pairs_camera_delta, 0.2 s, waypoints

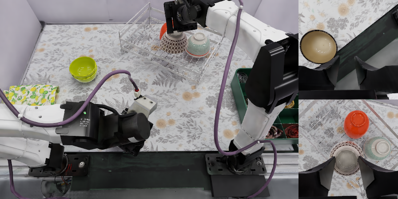R 101 -272 730, -21 -29 93, 96 -22 15, 56. L -38 124 590, 41 7 91, 79 46 -40, 37. Camera 706, 0 -50 -87

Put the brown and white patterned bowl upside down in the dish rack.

R: position x=+4 y=-7 z=-4 rotation rx=+1.7 ry=+1.8 rz=+0.1 grip=-41 | L: position x=-16 y=+7 z=+35 rotation rx=+2.9 ry=-11.2 rz=+2.3 grip=+1
